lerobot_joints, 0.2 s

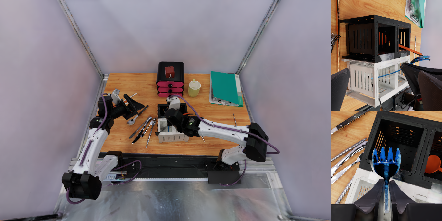R joints 65 80 58 -16 33 32, 239 8 183, 78 37 -51, 35 -93 -14, 5. L joints -4 50 44 -24 33 -46, 259 175 234, 69 -59 -43, 0 -58 81, 84. Camera -183 6 943, 52 2 -86, 0 -100 -2
{"right_j1.pos": 64.6, "right_j2.pos": 80.3, "right_j3.pos": 57.6, "right_j4.pos": -15.5, "right_j5.pos": 32.6, "right_j6.pos": 32.1, "right_grip.pos": 6, "left_j1.pos": -3.8, "left_j2.pos": 50.4, "left_j3.pos": 43.6, "left_j4.pos": -24.0, "left_j5.pos": 32.5, "left_j6.pos": -45.7, "left_grip.pos": 100}

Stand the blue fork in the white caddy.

{"right_j1.pos": 65.6, "right_j2.pos": 79.5, "right_j3.pos": 53.1, "right_j4.pos": -11.4, "right_j5.pos": 34.6, "right_j6.pos": 33.0, "right_grip.pos": 0, "left_j1.pos": -3.8, "left_j2.pos": 50.4, "left_j3.pos": 43.6, "left_j4.pos": -24.0, "left_j5.pos": 32.5, "left_j6.pos": -45.7, "left_grip.pos": 100}
